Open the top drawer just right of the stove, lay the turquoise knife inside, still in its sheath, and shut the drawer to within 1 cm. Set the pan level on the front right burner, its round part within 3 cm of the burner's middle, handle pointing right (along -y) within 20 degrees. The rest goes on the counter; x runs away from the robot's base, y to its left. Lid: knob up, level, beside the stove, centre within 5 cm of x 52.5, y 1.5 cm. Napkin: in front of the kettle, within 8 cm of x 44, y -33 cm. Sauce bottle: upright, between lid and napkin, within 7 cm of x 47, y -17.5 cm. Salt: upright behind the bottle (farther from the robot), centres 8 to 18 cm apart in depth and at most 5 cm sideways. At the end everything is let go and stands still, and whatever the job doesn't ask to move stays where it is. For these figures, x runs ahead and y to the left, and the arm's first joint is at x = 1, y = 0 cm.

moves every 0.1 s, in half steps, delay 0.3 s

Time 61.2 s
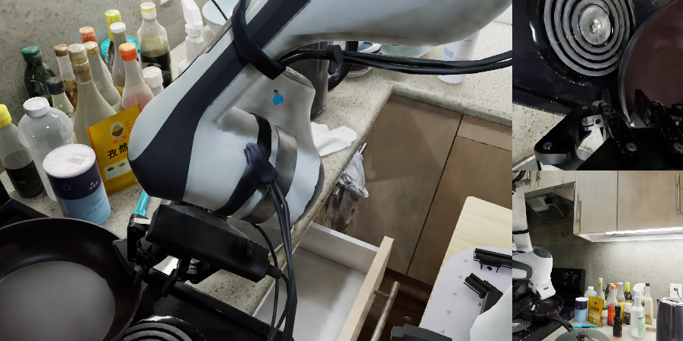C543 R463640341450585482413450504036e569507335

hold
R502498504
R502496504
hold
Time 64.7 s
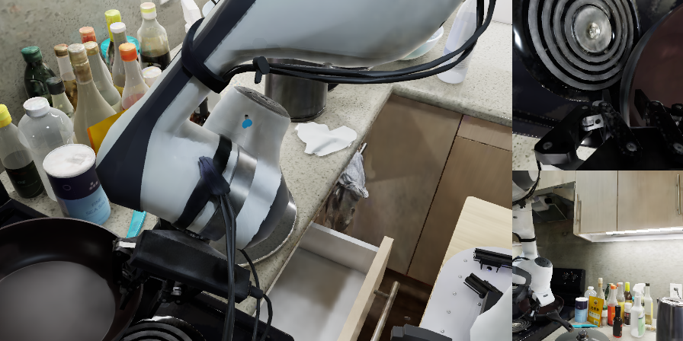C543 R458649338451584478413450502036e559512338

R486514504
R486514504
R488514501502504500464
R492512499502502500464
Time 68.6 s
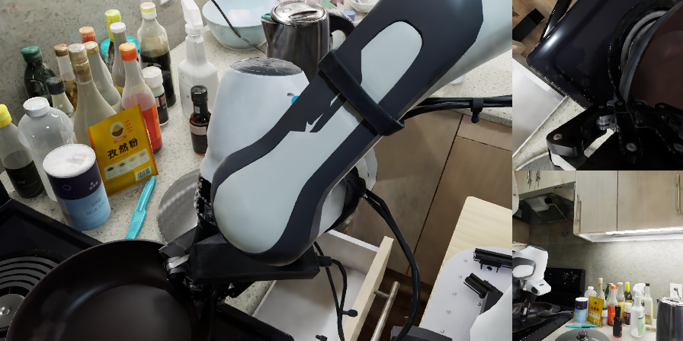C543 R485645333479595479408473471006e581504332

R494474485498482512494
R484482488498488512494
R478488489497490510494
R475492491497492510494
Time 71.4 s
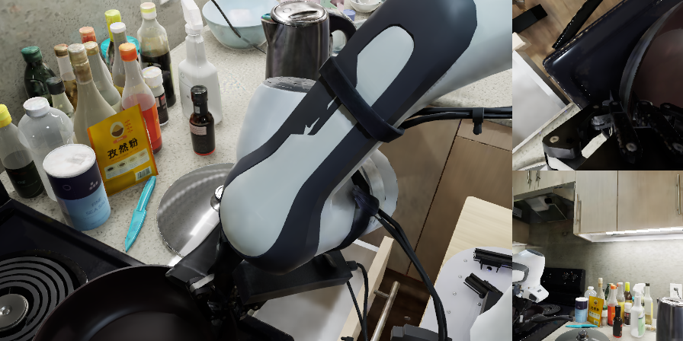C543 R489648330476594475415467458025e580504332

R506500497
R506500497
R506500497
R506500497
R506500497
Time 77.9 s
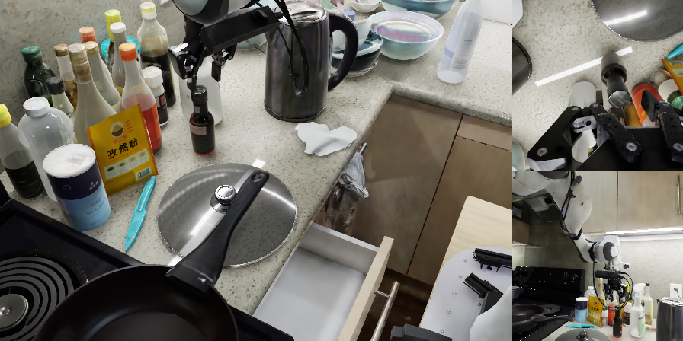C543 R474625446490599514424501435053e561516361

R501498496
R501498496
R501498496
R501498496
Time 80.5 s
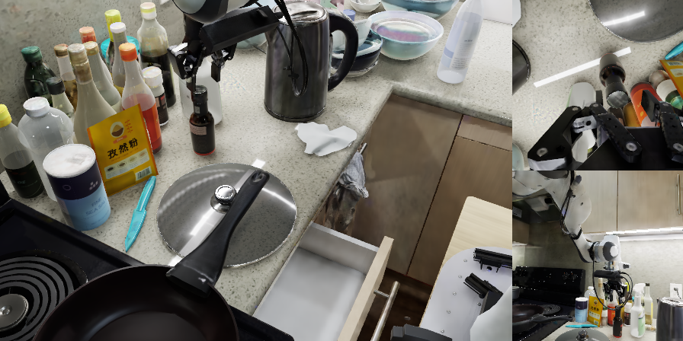C543 R474626445490599512424500435053e561516361

R477540527
R475534527
R475530529
R475528529
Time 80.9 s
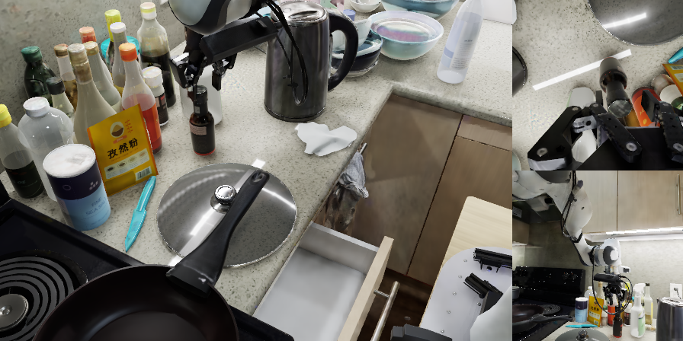C543 R474631445490599512424500435053e559518362

R475528527
R475528527
R477524525
R479518525
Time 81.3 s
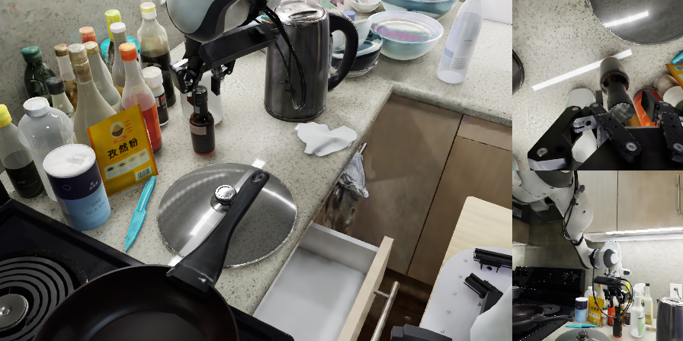C543 R473634446490599512424500435053e558519364

R481514523
R481512523
R482510520
R482510520
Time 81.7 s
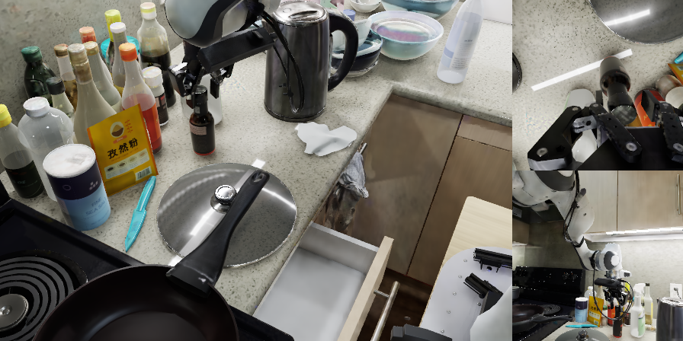C543 R473635446490599512424500435053e556520364

R484510518502498502460
R490510513502500500460
R493506507500500500460
R498502502500500500460
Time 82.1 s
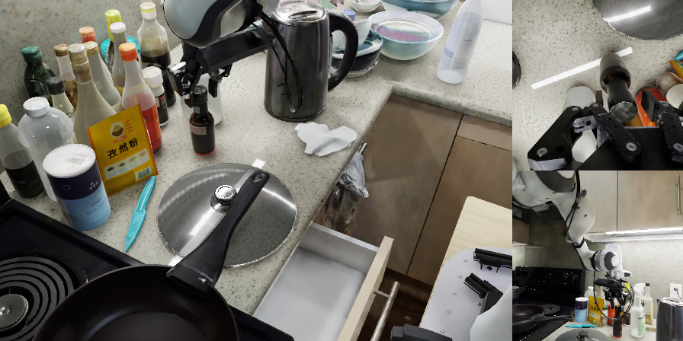C543 R471636448489599513424500435051e556521365

R500498500500500500467
R504498498500500500468
R503498496500500500468
R503498496
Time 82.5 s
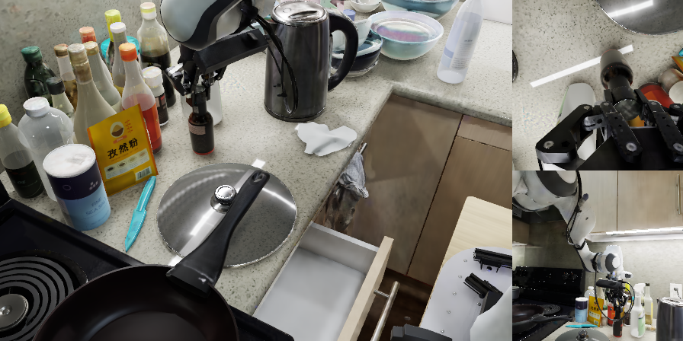C543 R470637449489599513424500435033e554522366

R503498496
R504498498
R504498498
R503498496
R503498496
R504498498
R504498498
R503498496
R503498496
R504498498
R504498498
R504498498
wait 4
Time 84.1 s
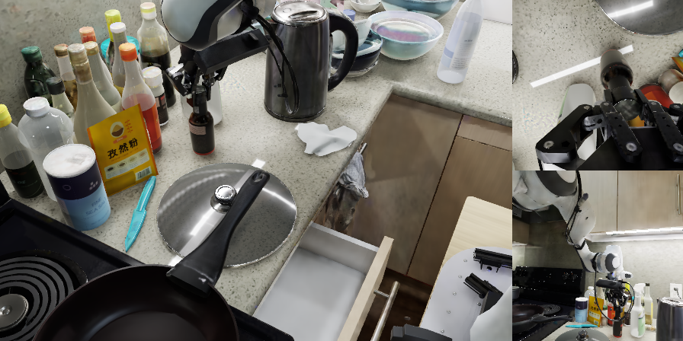C543 R471637449489599513424500435033e555522366

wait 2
R519468494
R539436487500496500490
R566438478
R587448469500492500490
R602470461498492498490
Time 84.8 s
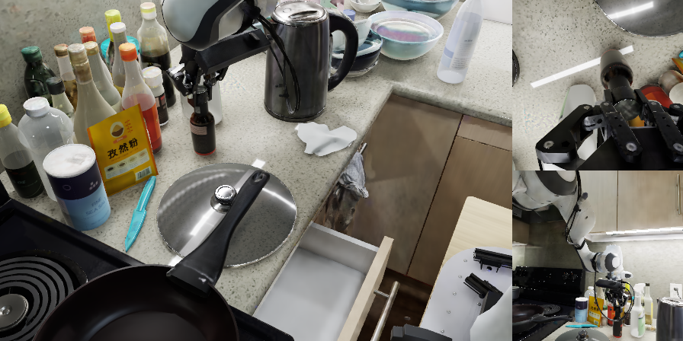C543 R472636449489598513424501435033e557520364

R578486466498494498490
R577492468498494500490
R577494470500494502490
R585494471500492504490
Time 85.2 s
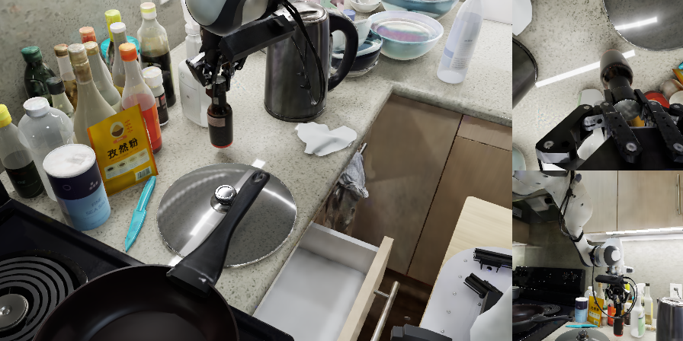C543 R484630445490599513426501432033e564514360

R568492479500494504490
R570488477500494504490
R573488475502494504490
R583488473502492504490
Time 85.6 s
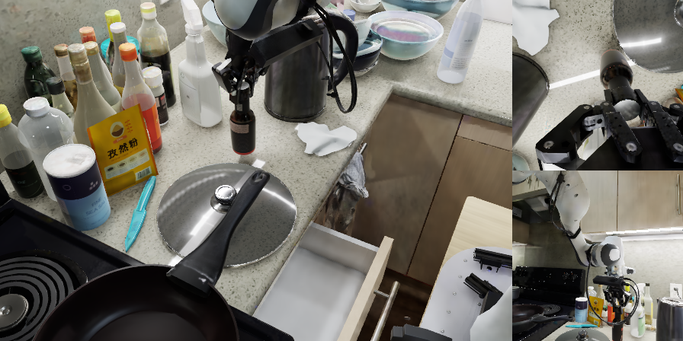C543 R496631441490599512429501430033e571510356

R566488480502494502490
R568490479502494502490
R562490482502494502490
R563492484502494502490
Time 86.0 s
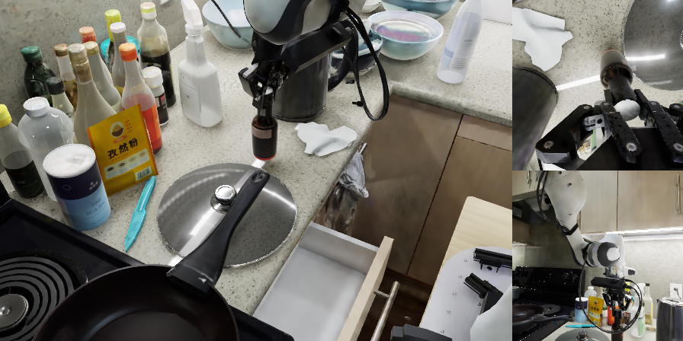C543 R507631437489599511431500428033e578507352

R559492487502494502490
R541490493
R524498499
R513506504
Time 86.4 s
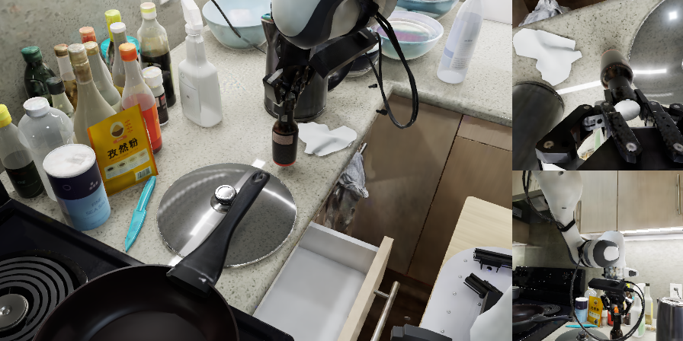C543 R516632434489599510433500426033e583505349

R505512507
R503514510
R502514514
R502516516
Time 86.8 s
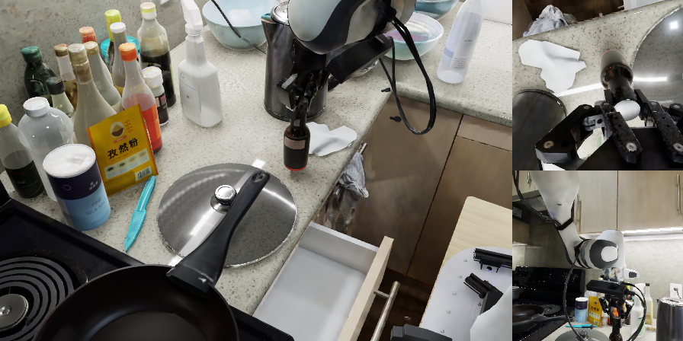C543 R519633432488599510434500425033e586504347

R500516518
R500516520
R499512520
R497506521
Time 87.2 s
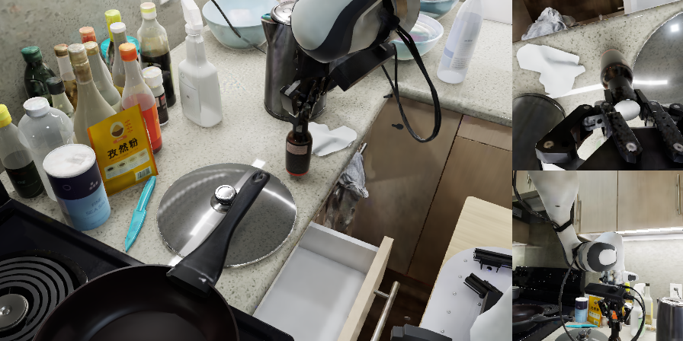C543 R521635431488599510434500425033e586505347

R495502521
R495500521
R495500521
R495500521
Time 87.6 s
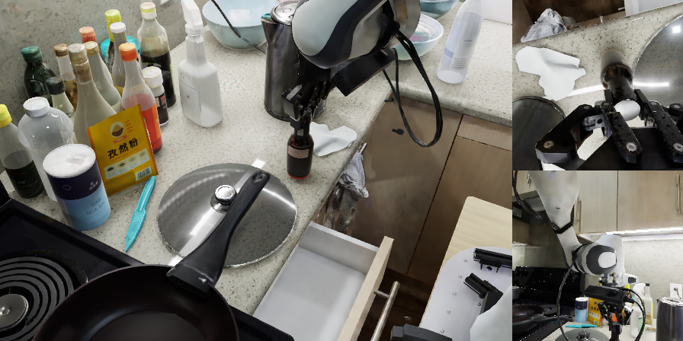C543 R521637431488599510434500425033e585505348

R494500519
R492500515
R491500509
R491500505
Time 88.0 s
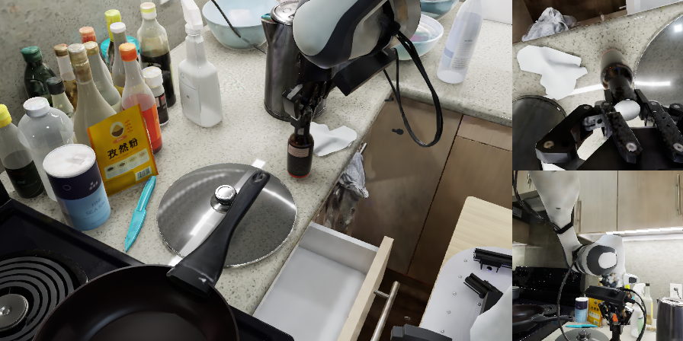C543 R521637432488599511434500425033e585505348

R494500501
hold
hold
R502498498
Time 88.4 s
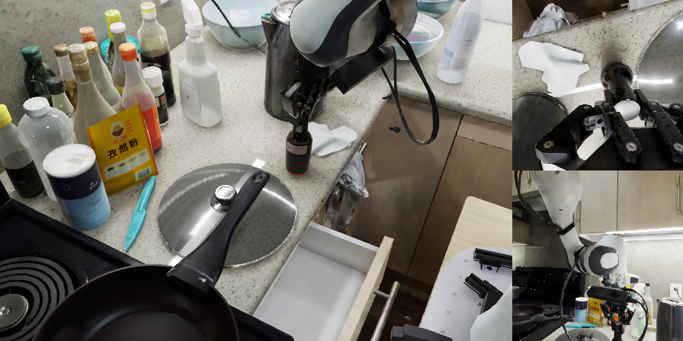C543 R520637434488599511434500425033e584505349

R502498498
R501498496
R501498496
R501498496
R501498496
R501498496
R501498496
R501498496
R501498496
R501498496
R501498496
R502498498500500500524
R502498498500500500524
R502498498500500500524
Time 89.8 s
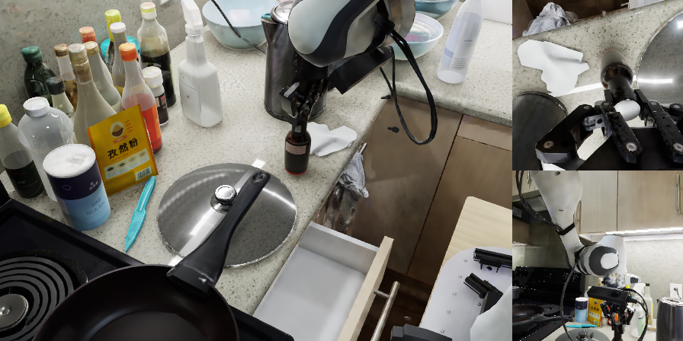C543 R520637434488599511434501425033e583505349

R503500496500500500517
R503504496500500500508
R503508496
R504508498
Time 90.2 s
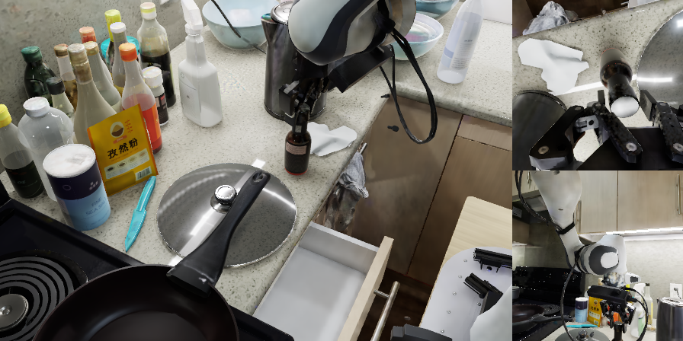C543 R520636434487598512434500425056e584505349

R502506500
hold
R499502504
R499500504
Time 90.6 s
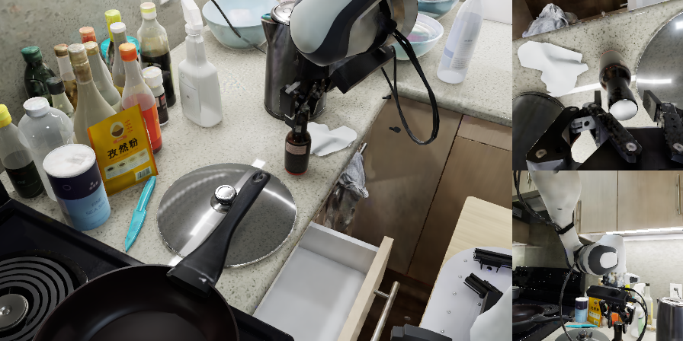C543 R521637433488599511434500425056e584505348

R499500504
R499456504
R499410504
R483402496500502500500
R472406485500506500500
R450442472500510498500
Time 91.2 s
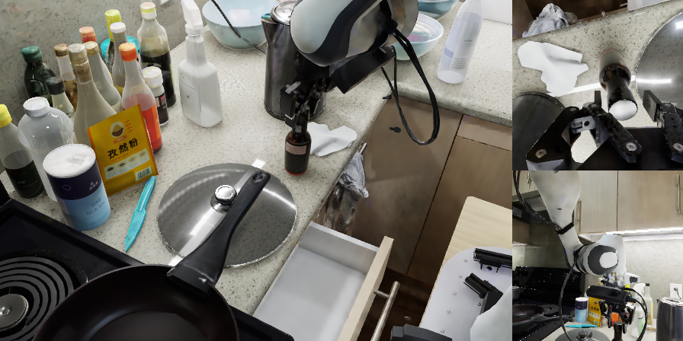C543 R520634433487598512434500425056e586505347

R433476462500512498500
R420498458500514496500
R440506471500510496500
R435510476500512496500
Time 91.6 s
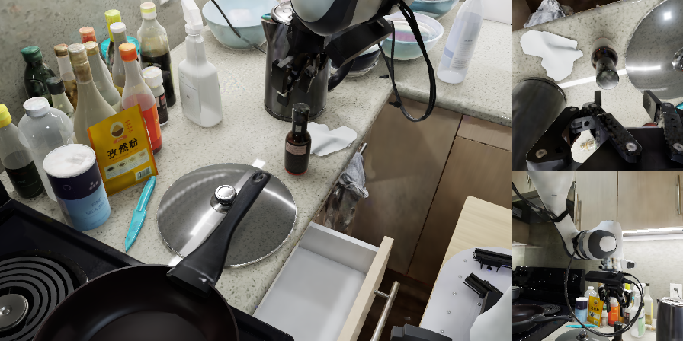C543 R514623430485598513432499427056e590503342

R429512479500512496500
R414514476501514496500
R430512485501510496500
R425514481502512498500
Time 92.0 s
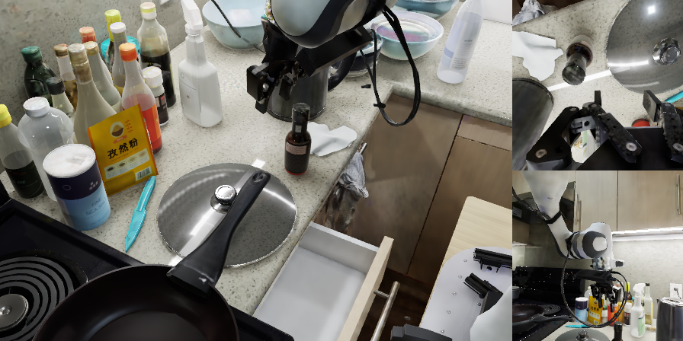C543 R505623424486598514428499431056e587504342

R421514482502512498500
R410514477502514498500
R428512485502510498500
R423514481502512498526
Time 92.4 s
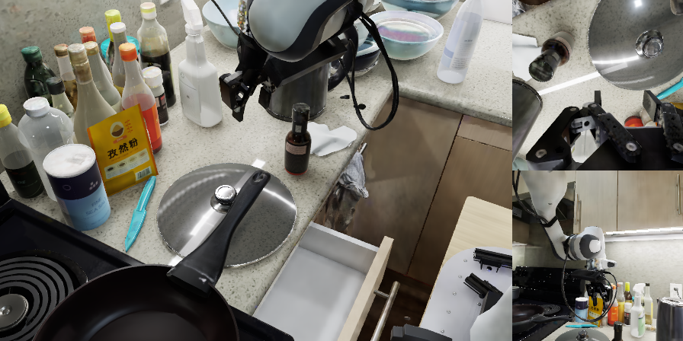C543 R495624419487598515424500434056e583504343

R421516482502512498526
R410516475504514498524
R427514483502510498515
R423514479502512498511
